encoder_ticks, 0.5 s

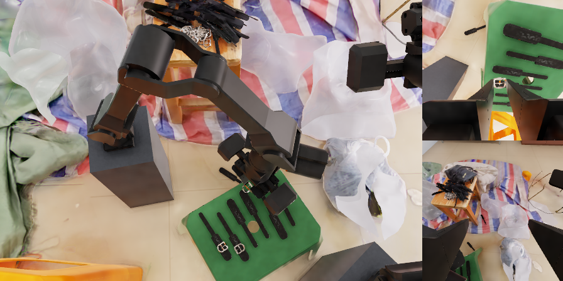R joints -35 70 74 -45 -1 -1, 277 -91 282, 59 48 -65, 63 -78 0, 86. L joints -25 116 63 -43 8 -53, 70 10 -47, -15 5 -99, -32 -95 0, 16. Camera -145 -42 742, 31 21 -93, 53 -85 -2
1648,2846,2896,1540,2042,2040,86,1766,3370,2766,1563,2134,1440,16

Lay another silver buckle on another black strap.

1648,2846,2896,1540,2042,2040,86,1665,3392,2753,1594,2134,1449,13
